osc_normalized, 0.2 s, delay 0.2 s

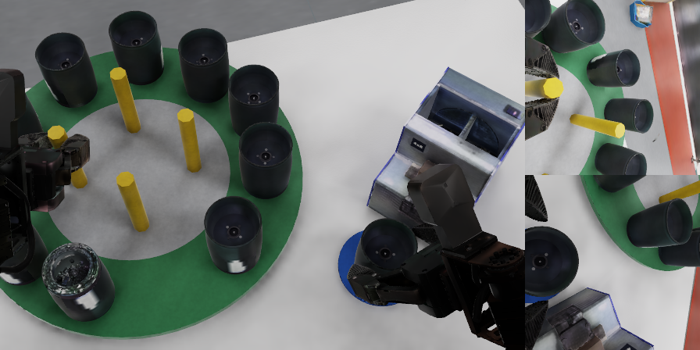R 429 -192 67, 60 23 -77, 36 -93 0, 87. L 623 183 121, 74 -17 -65, -23 -97 -1, 21. Camera 122 13 838, 49 -9 -87, -17 -98 0

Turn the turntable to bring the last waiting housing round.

[0.000, 0.000, 0.000, 0.000, 0.000, 0.000, -0.83, -0.071, -0.004, 0.001, 0.010, 0.006, 0.236, 0.81]
